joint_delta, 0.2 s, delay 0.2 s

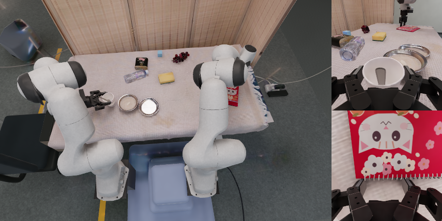R joints 3 51 -33 -97 37 136 103, 591 -552 13, 0 0 -100, 29 96 0, 64. L joints 15 35 23 -131 -79 90 121, 447 313 80, 37 -89 -27, -92 -38 0, 68. Camera -193 -47 1116, 46 -1 -89, -3 -100 0

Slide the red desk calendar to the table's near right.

R557412477329534571547499 L500500500500500500500499
